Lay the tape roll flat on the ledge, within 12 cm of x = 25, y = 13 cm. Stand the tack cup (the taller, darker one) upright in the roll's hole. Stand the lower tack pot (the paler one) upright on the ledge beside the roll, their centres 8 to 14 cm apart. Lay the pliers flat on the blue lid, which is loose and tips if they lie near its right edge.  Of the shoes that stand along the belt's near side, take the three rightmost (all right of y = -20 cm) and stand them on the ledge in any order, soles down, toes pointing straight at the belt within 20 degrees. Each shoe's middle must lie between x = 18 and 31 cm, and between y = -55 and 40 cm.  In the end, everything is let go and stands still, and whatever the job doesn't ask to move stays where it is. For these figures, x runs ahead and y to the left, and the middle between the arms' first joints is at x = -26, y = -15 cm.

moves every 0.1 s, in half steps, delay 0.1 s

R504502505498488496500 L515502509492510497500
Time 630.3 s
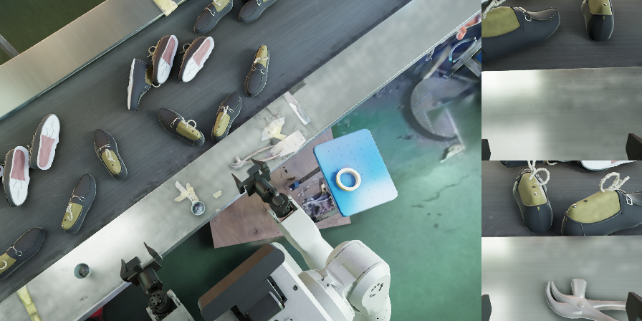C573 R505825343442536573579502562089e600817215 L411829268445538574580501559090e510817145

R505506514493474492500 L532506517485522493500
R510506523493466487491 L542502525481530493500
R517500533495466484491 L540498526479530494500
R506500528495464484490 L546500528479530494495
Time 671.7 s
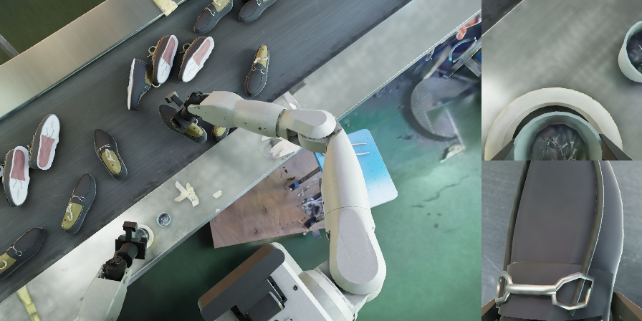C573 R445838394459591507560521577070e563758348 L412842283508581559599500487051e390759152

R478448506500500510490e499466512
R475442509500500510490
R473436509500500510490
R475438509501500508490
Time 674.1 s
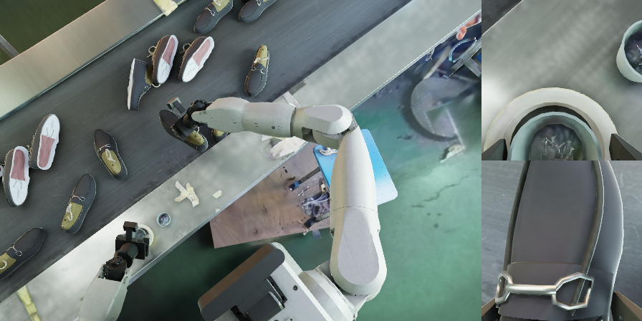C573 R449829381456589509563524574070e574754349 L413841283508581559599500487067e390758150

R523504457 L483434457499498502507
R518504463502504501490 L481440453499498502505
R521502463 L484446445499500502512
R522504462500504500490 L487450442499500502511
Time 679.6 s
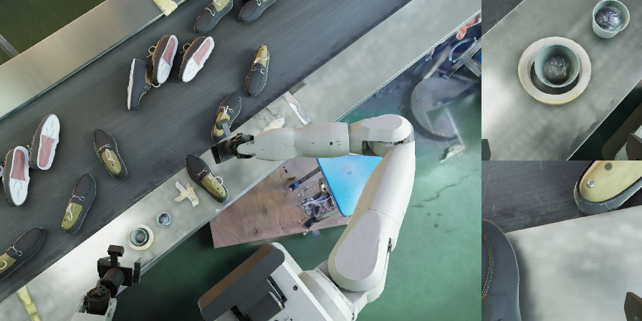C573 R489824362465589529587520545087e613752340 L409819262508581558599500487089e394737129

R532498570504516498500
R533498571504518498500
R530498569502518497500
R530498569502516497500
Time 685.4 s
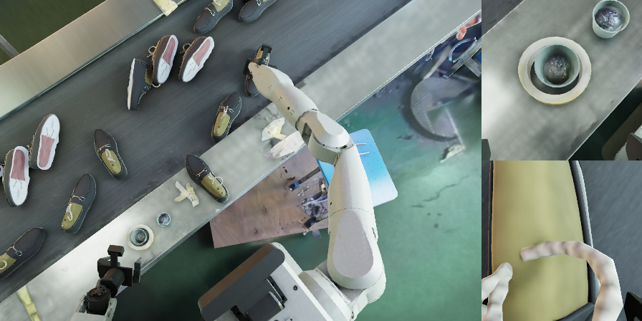C573 R527851460507587549596509472087e571771342 L409819262508581558599500487089e394737129

R498510509
R498502506500502500460
R498496503500502500460
R503496502500502497460
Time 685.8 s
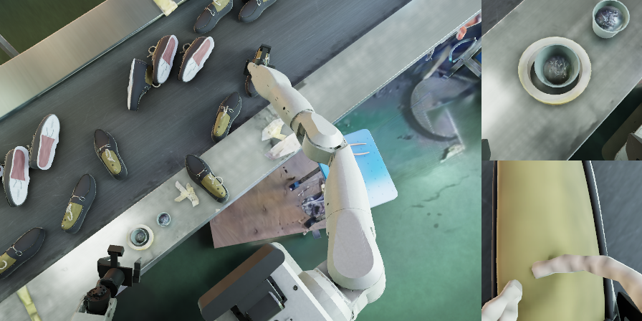C573 R526853461506587550596509472076e567771342 L409819262508581558599500487089e394737129

R502498501500500500460
R505498504500500500460
hold
hold
hold
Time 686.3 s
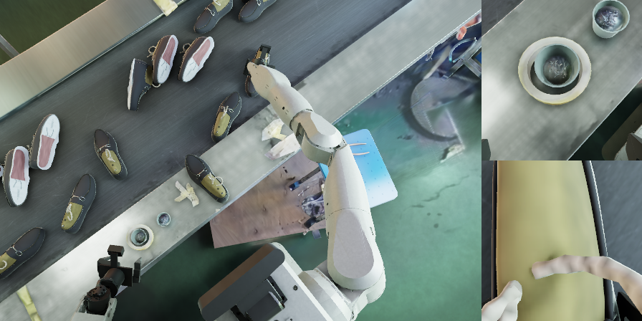C573 R526853461507587549596509472076e567771342 L409819262508581558599500487089e394737129

R502482501
R500464500
R496434499
R497404510
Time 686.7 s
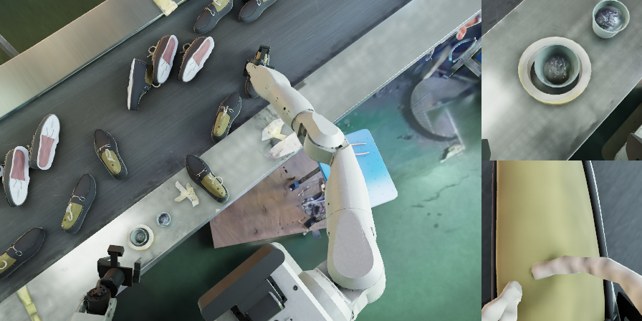C573 R525852458508588547596506472076e570770342 L409819262508581558599500487089e394737129

R500382520506502505490
R500372526506502505490e541472512
R497392523506502505490e527478508
R492420517506500505490
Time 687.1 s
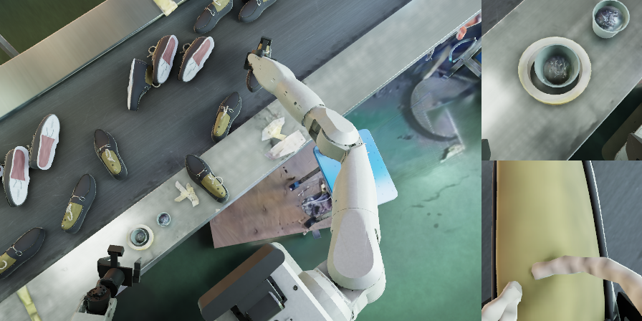C573 R526836459509588547596506471076e578767344 L409819262508581558599500487089e394737129

R492458507
R492476507
R494476511
R494478511
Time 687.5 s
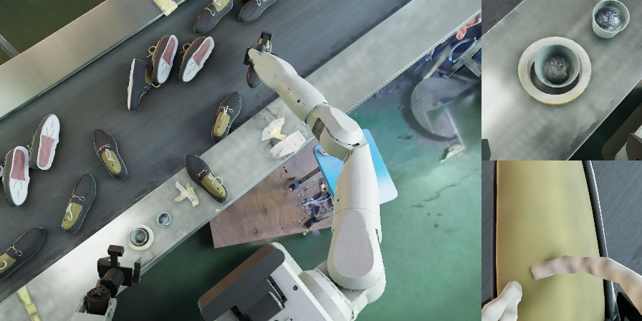C573 R526831459509588547596506472076e580765344 L409819262508581558599500487089e394737129

R493476509
R493476509
R494478511
R497484510
R499488507
R500494503
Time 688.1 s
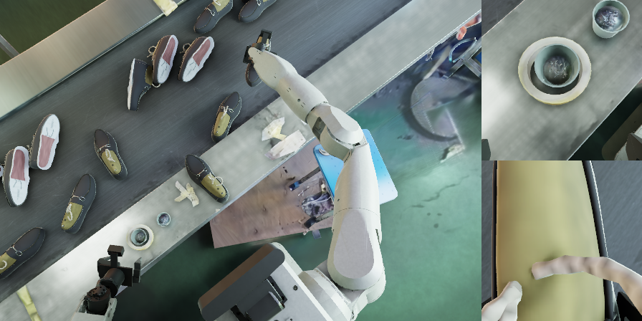C573 R525829460507587548596508472076e580765344 L409819262508581558599500487089e394737129

hold
hold
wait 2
R487496480500486500490
R477492462500470500490
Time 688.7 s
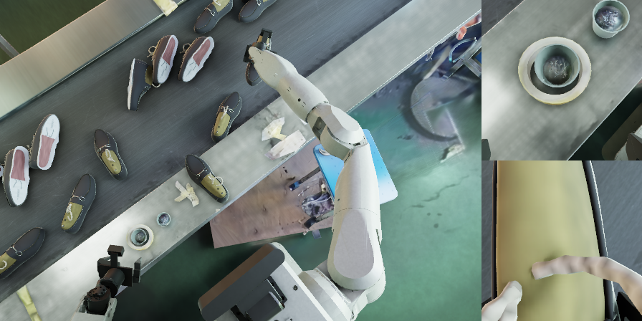C573 R525828460507587549596508473076e581765344 L409819262508581558599500487089e394737129

R474492449500460500490
R483498447500460497490
R486498446498460496490
R485496448498460499490
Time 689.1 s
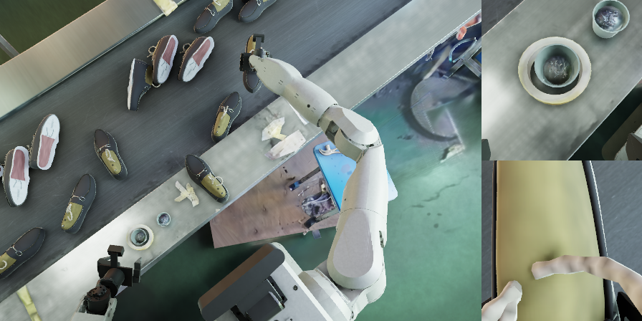C573 R518825451493587549600508499076e592763343 L409819262508581558599500487089e394737129

R478492447500460500490
R478492447498460499490
R479494446498462499490
R478494447498462499490
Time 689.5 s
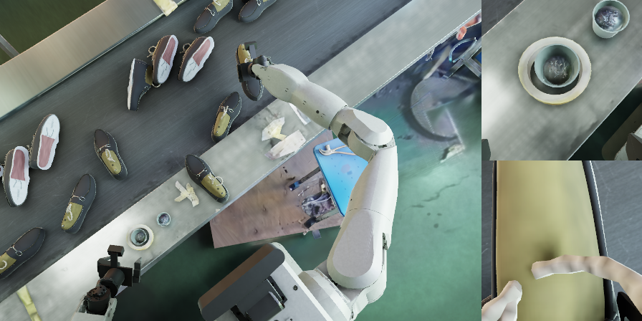C573 R513824441480587545596508528076e601760342 L409819262508581558599500487089e394737129

R475490448500460500490
R476490449499460502490
R474486449499462502490
R475484453500462500490e519466505
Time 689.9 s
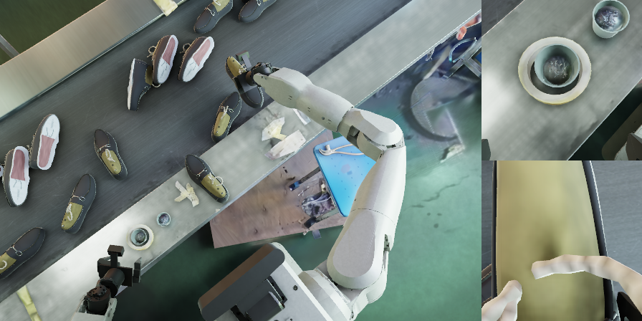C573 R508823430468587536584509554076e607757341 L409819262508581558599500487089e394737129

R473484454500462500490e515464507
R471478452499462502490
R467470457502462504490
R466474456501462506490
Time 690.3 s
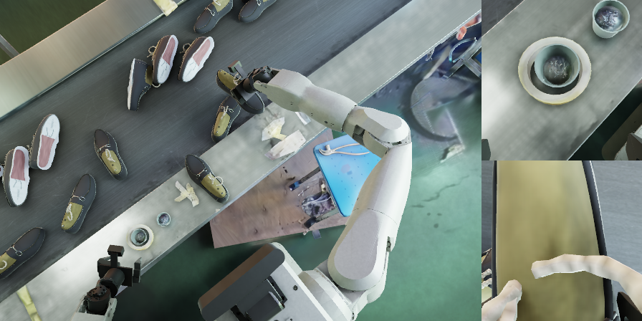C573 R503822419460588526566508575076e610752342 L409819262508581558599500487089e394737129

R469484451499462502490
R469490448499462502490
R468486450499462502490e494470511
R464482452498462503490e490468513
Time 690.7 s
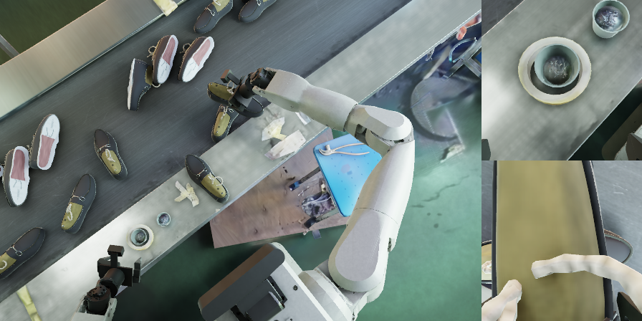C573 R498820409454588513542508590076e611749343 L409819262508581558599500487089e394737129

R463476453500460503490
R456468456501460506490
R454474455499462507490
R460486447498460503490
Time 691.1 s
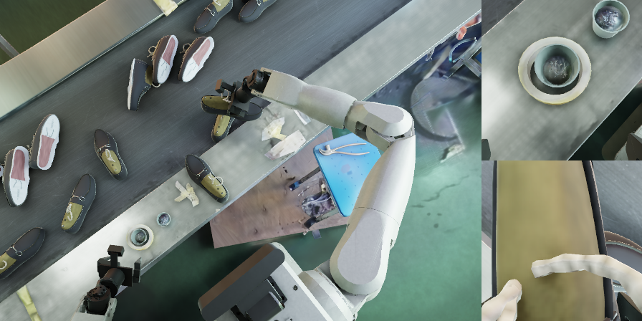C573 R494818400452588501516508598076e609744344 L409819262508581558599500487089e394737129

R458494443498460503490
R455490440498460503490
R453486443498460503490
R456486443498460503490
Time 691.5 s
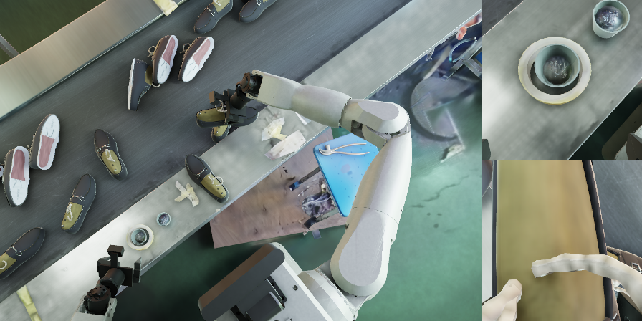C573 R489818390454588487488509599076e606743346 L409819262508581558599500487089e394737129

R456488443498460503490e465512509
R458492443496460502490e464518507
R458498440495462504490
R463508436494462501490
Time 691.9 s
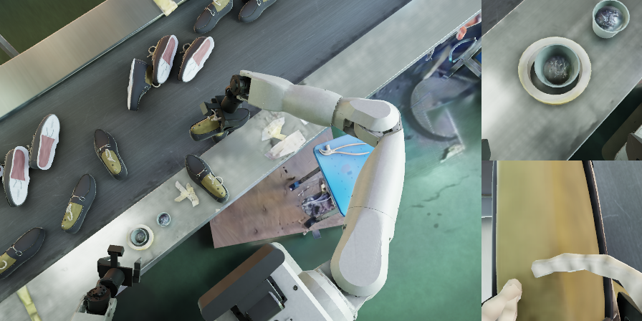C573 R482815381459588475460508591076e600743348 L409819262508581558599500487089e394737129

R463504436496460499490
R460494441496460502490
R454488445496460505490e452520506
R457490441496462502490e451524505
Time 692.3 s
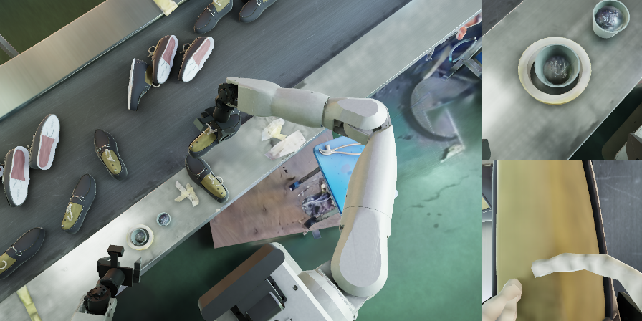C573 R478816370469588463436509576076e593744350 L409819262508581558599500487089e394737129

R460502437494462501490
R465512430494460498490
R464508432493460499490
R459498438494462501490
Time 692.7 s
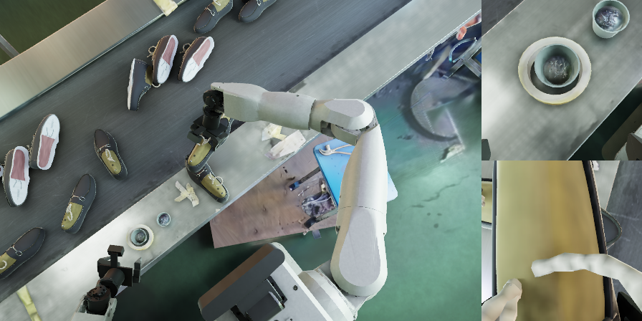C573 R472816359481587455417510555076e584747350 L409819262508581558599500487089e394737129

R458494440496462502490e442518500
R458496440497460500490e438518498
R463502436494464501490
R470510441493470499490
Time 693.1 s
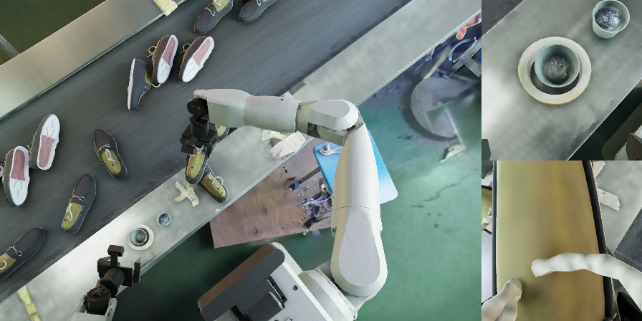C573 R466815350493588452405509530076e574748351 L409819262508581558599500487089e394737129

R477506452494476498490
R483502469496488499490
R484500475496490499490
R486500476496490499490
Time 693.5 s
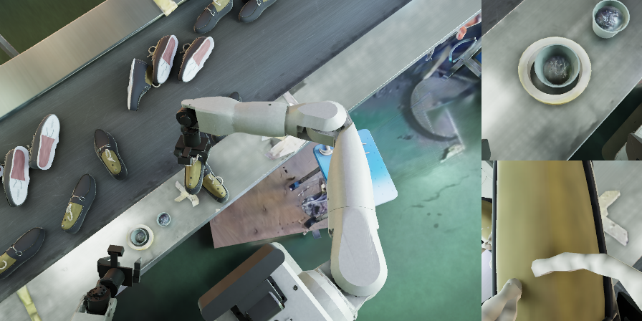C573 R463816343501587451402509515076e567749351 L409819262508581558599500487089e394737129

R487502475496488499490
R482502474494490501490
R485500471496490499490
R486500472496492499490
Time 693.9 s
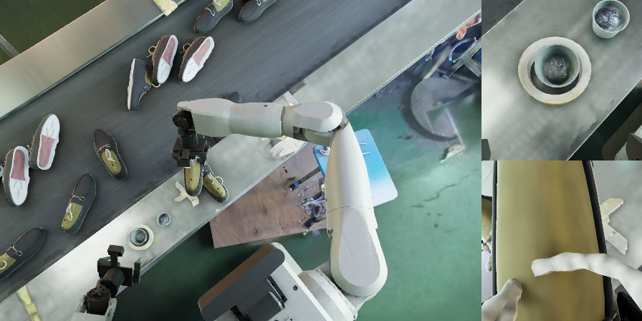C573 R462817341505587451401509507076e564750350 L409819262508581558599500487089e394737129

R490500474496490499490
R490498480496494499490
R492500484
R494500488
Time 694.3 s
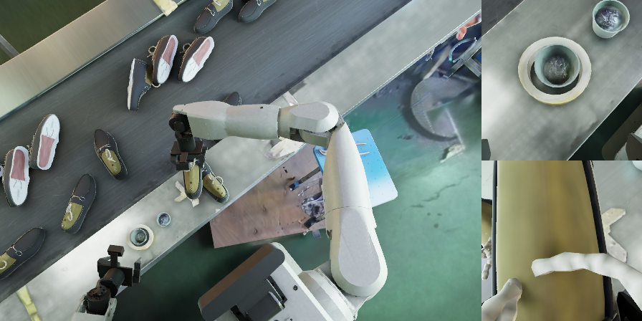C573 R461817339508587452400509501076e562750350 L409819262508581558599500487089e394737129

R495500491
R495500491
R496500489
R496500489
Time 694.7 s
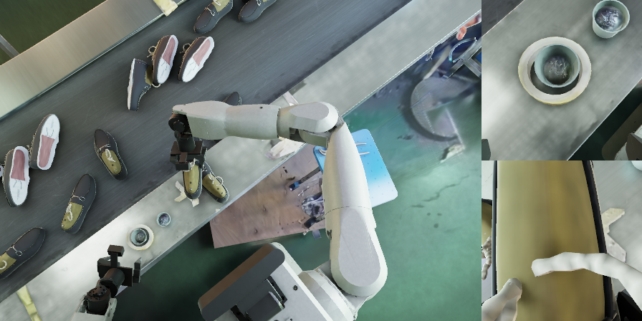C573 R460817339508587451400509502076e562750350 L409819262508581558599500487089e394737129

R496500492
R498500496
hold
hold
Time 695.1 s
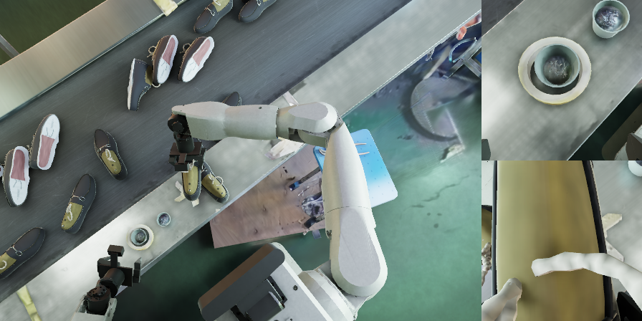C573 R460817338507586450400509501076e561750350 L409819262508581558599500487089e394737129

hold
R492504478498484499490
R481506460498468499490
R468508443499458502490
R460506437500456503490
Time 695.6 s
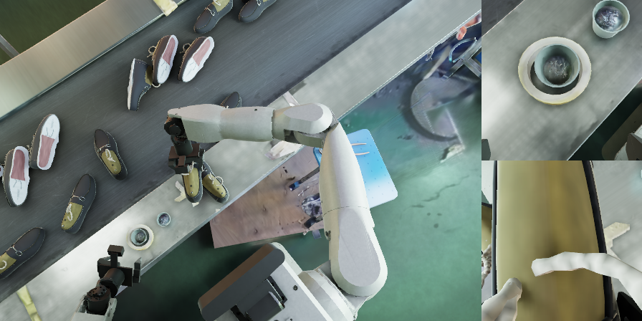C573 R459818334515586451401511489076e556751349 L409819262508581558599500487089e394737129

R464514442502458501490
R469524448502458501490
R473542454500464500490
R476558456500468500490e440514476
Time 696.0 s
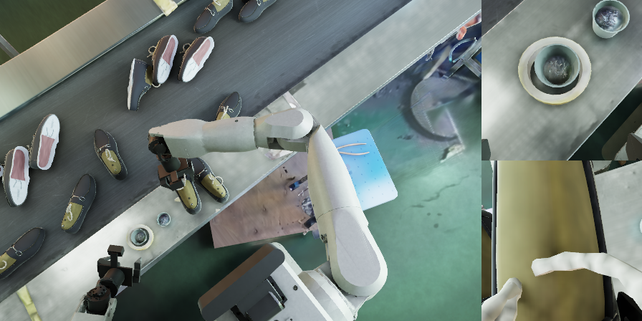C573 R452821323527586457408509461076e544753346 L409819262508581558599500487090e394737129

R483554467501476498490e453510482
R490552480501486498490
R489542491500492503490
R492546497
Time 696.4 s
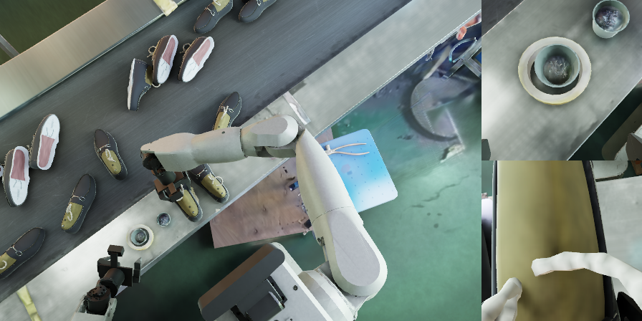C573 R450831317533586461415509448076e536756343 L409819262508581558599500487090e394737129

R501536498
R502532497
R498526496
R497526498
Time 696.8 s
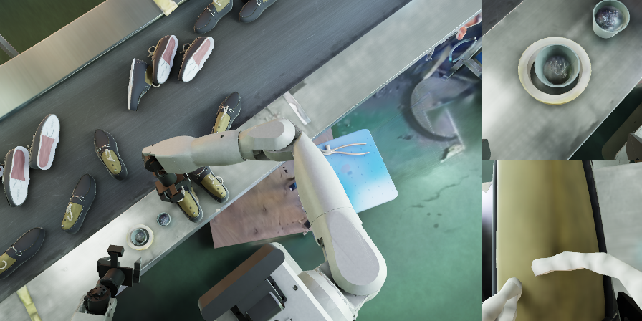C573 R449837318533586461415509448076e535759341 L409819262508581558599500487090e394737129

R501524498
R501518498
R501516498e499520492
R500516500e497520490
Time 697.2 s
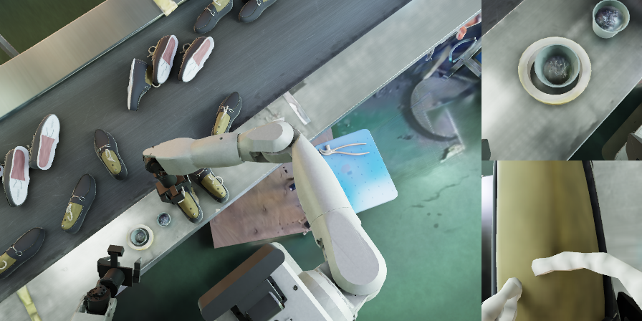C573 R449841318533586461415509448076e534761340 L409819262508581558599500487090e394737129

R501520496
R502522497
R501514498
R498506499
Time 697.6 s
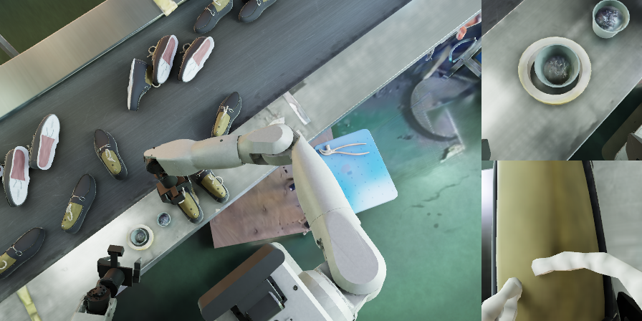C573 R449843317533586461415509448076e534763339 L409819262508581558599500487090e394737129

hold
hold
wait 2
R500502500500498500514
R501500498500498500513
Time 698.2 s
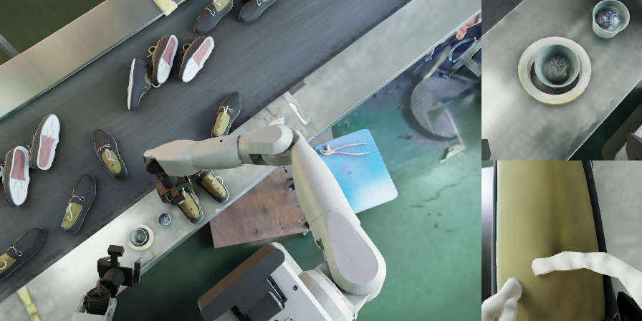C573 R449844317533586461415509447076e534763339 L409819262508581558599500487090e394737129

R501500498501498498512
R506506502
R500486510503500500500
R492460517504500501500
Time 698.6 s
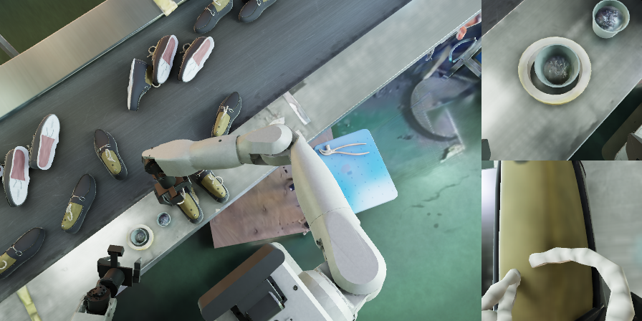C573 R448842317533586461416508447087e533762339 L409819262508581558599500487090e394737129

R484426533509500505500
R475400546511502509500
R490416558511510509500
R512446570514516505500
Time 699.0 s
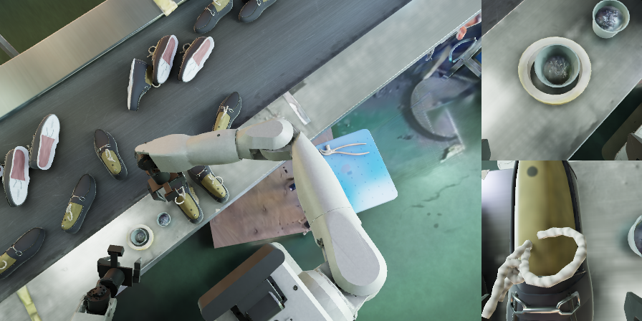C573 R443828320530589466416507446087e533756341 L409819262508581558599500487090e394737129

R534482574512518504500
R545504570512520504500
R545508565510520503500
R542504563510520503500
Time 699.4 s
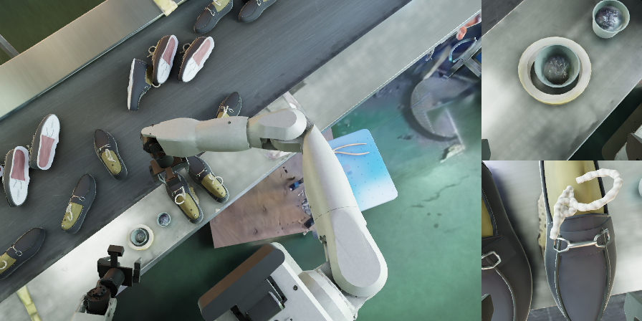C573 R447822333521593469410507458087e541750346 L409819262508581558599500487090e394737129

R540504563512520504500
R541504562511520506500
R543502566512520504500
R543502569512520504500
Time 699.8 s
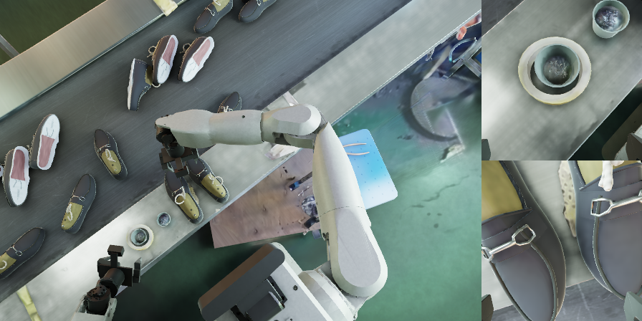C573 R454823344515595473405507470087e551749349 L409819262508581558599500487090e394737129

R540500566512520504500e551504506
R541500565512520501500e549508502
R541502562512522501500
R543510559512520501500
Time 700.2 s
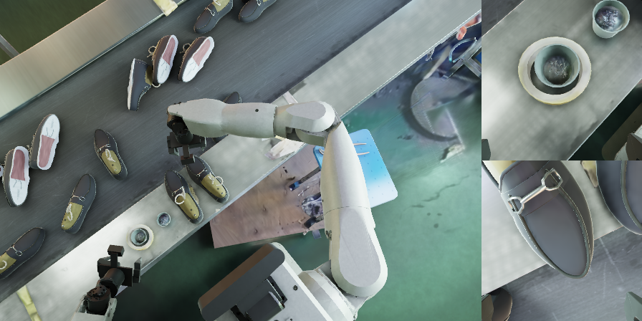C573 R459820357508598481401505484087e560748350 L409819262508581558599500487090e394737129

R546514558510520500500
R545510563510520500500
R542508563512522501500
R542506563513522500500
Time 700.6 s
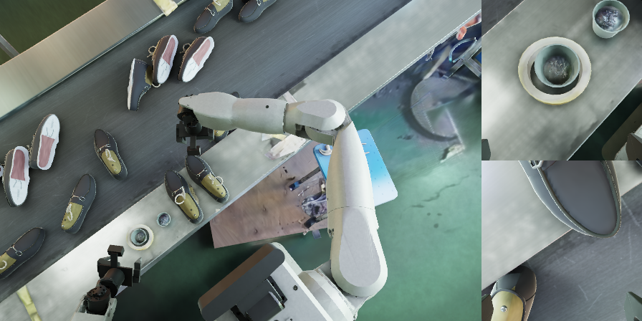C573 R465821368504599487400504497087e567748351 L409819262508581558599500487090e394737129

R544504564513520500500e537508498
R542504563513520500500e532510497
R544508561510522500500
R546512561511522499500
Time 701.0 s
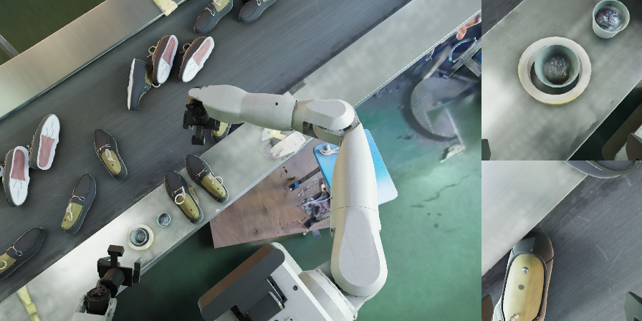C573 R471820379502600495401502511087e573748351 L409819262508581558599500487090e394737129

R545510560511520499500
R541506555511518499500
R529506535507512498500
R525506530505510496500
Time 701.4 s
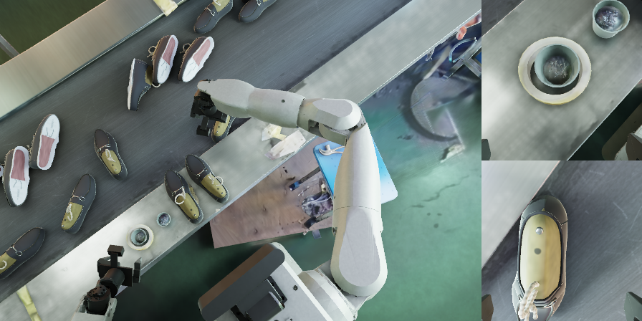C573 R478821390502600502403501523087e577747351 L409819262508581558599500487090e394737129

R522506530507510498500
R519506525504508498500
R520506523504508498500
R520506523504508498500
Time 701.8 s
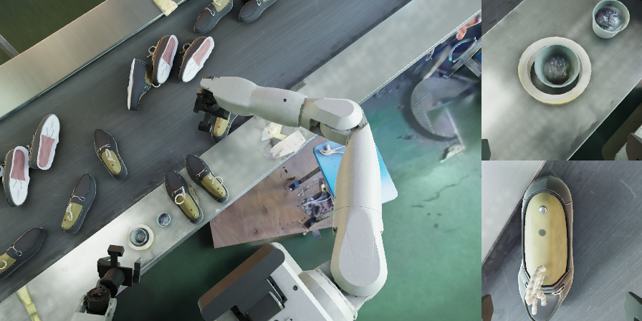C573 R480821394502600505404501529087e578747351 L409819262508581558599500487090e394737129

R520506520504506498500
R518506519503506500500
R518506516503506500500
R518506516504506498500
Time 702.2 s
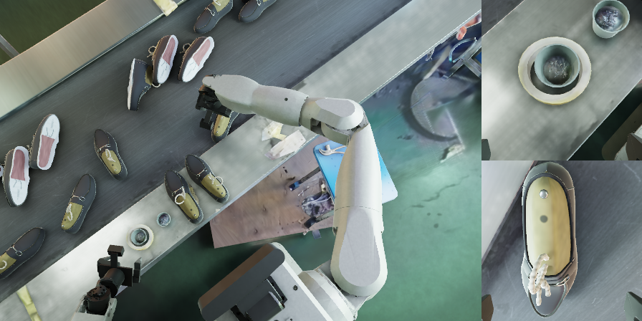C573 R482822397503600506405500532087e578747351 L409819262508581558599500487090e394737129

R517506518504506498500
R515506517504506498500
R513506513
R512506507
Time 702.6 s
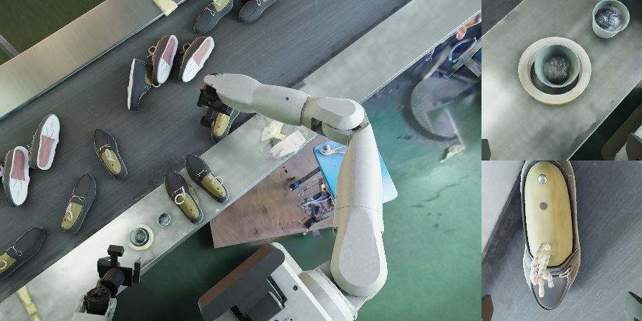C573 R483822399503600508406500535087e579747351 L409819262508581558599500487090e394737129

R512508504
R509506505
R509506505
R508506503
R506504502
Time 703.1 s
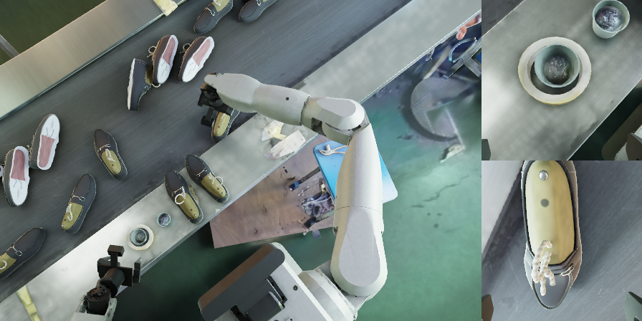C573 R484822400504600509406500535087e579747351 L409819262508581558599500487090e394737129

R506502502
hold
hold
hold
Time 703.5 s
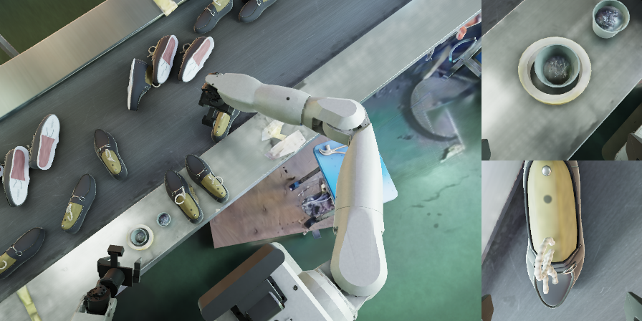C573 R485822400504600509407500536087e579747351 L409819262508581558599500487090e394737129

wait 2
R502520504
R505538506
R508554509
R512566504
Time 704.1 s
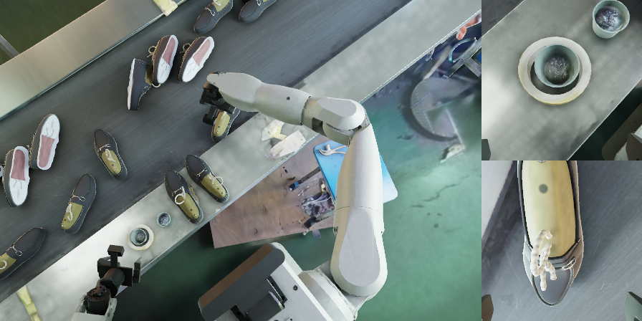C573 R486825403503599510407499537087e579748351 L409819262508581558599500487090e394737129

R509572502
R503568500498496499500e484542488
R498560499e484540488
R499562494
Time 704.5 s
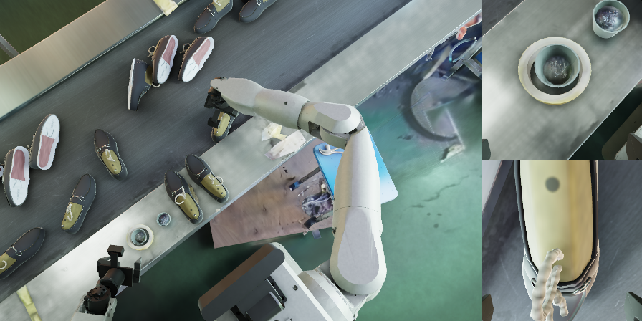C573 R488837405504599511407500536087e578753349 L409819262508581558599500487090e394737129

R499554494
R497544498
R497536498
R497532498
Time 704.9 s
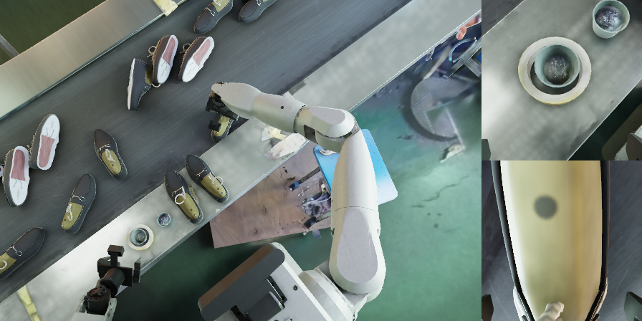C573 R489846406504599510407500536087e576758348 L409819262508581558599500487090e394737129

R497526498
R495524496
R496522495
R496520495
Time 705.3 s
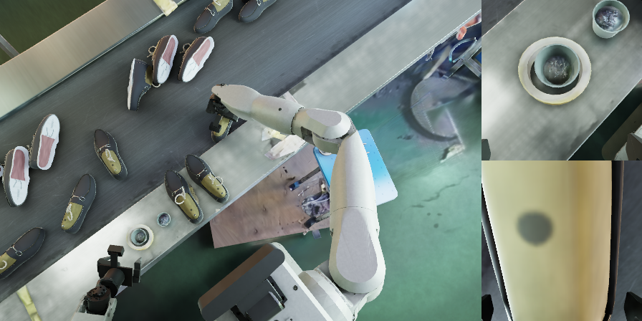C573 R489850406504599510407500537087e574760347 L409819262508581558599500487090e394737129

R496512495497498500460
R496504495497498500460
R498502496498500499460
R498502496498500499460
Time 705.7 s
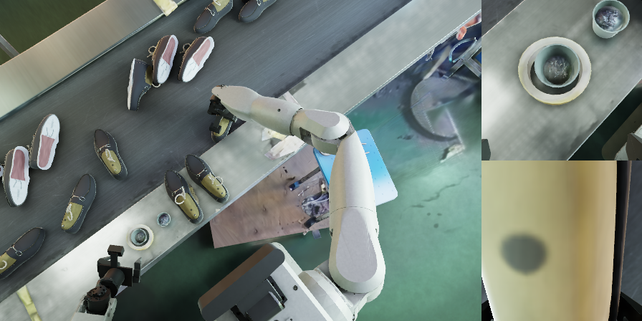C573 R489852406503599510407500536075e573761347 L409819262508581558599500487090e394737129

R498502496500500500460
R498502496
R500502497
R501504498
R500486500
R501468498
R500434500
R497410498
